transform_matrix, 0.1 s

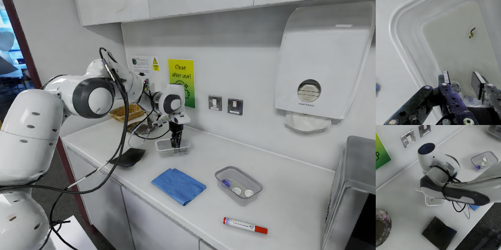R 654 123 18, -10 -5 -99, 86 50 -12, 37. Camera 58 -550 574, 65 64 -42, 69 -73 -4
matrix: -0.502 0.859 -0.104 0.654 0.865 0.499 -0.055 0.123 0.005 -0.118 -0.993 0.018; gripper: 0.037

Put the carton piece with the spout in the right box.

matrix: -0.510 0.854 -0.101 0.666 0.860 0.507 -0.055 0.117 0.005 -0.115 -0.993 0.019
